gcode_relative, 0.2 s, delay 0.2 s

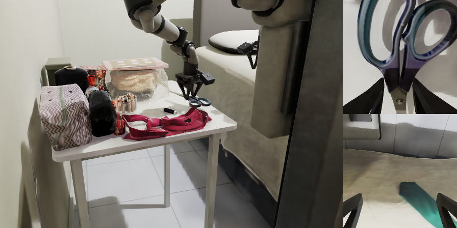R 320 -186 143, 5 -1 -100, 100 0 5, 89. L 398 80 45, 2 0 -100, -28 96 -1, 34. Camera -586 576 421, 85 -36 -38, -39 -92 0

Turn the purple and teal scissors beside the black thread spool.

T2 G91 G1 X1.8 Y11.9 Z0.6 A-0.3 B-0.1 C13.0 S0.0
